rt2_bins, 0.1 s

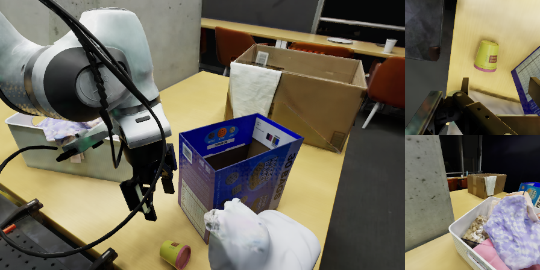R 443 -188 162, 3 -21 -98, 97 24 -2, 73. Camera 167 -445 558, 72 44 -53, 55 -83 5

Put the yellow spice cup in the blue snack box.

0 128 129 124 128 127 123 44
